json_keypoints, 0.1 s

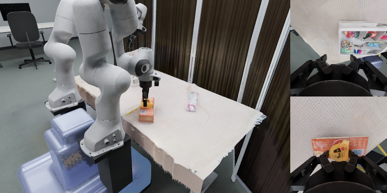R 300 -186 73, 0 -1 -100, -75 -66 0, 69. L 584 327 275, -36 16 -92, -40 -92 0, 85. Camera -357 -892 650, 59 64 -49, 73 -68 0
{"right": {"points": [300.2, -185.6, 193.4, 333.4, -156.8, 73.2, 267.0, -215.8, 73.6]}, "left": {"points": [627.1, 308.4, 385.8, 562.5, 279.0, 275.7, 604.9, 375.1, 275.3]}}

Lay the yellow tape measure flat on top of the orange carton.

{"right": {"points": [300.7, -187.1, 196.0, 339.1, -152.2, 75.8, 261.0, -221.6, 76.1]}}
